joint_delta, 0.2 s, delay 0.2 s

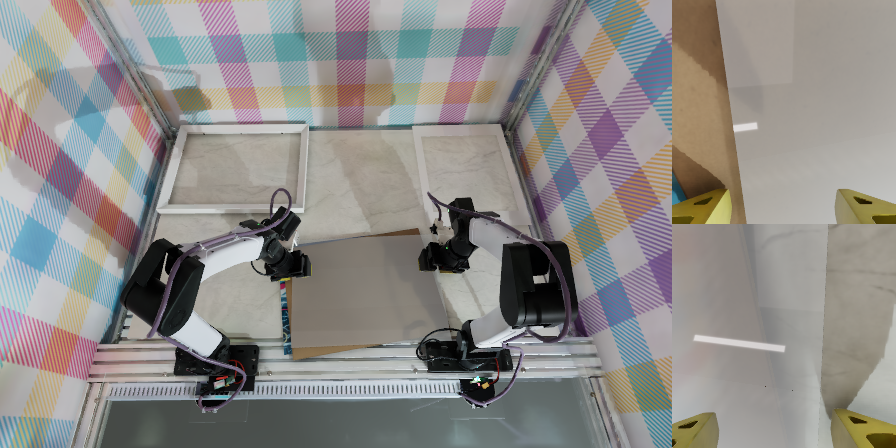R joints 2 88 43 -45 -16 2, 226 -251 19, -1 28 -96, 0 -96 -28, 47. L joints -33 90 47 -37 13 -35, 214 120 24, 0 -28 -96, 1 -96 28, 45. Camera -160 -3 951, 50 1 -87, -1 -100 -2

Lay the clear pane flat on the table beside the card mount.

R542498492517501540499 L484516515501495482499
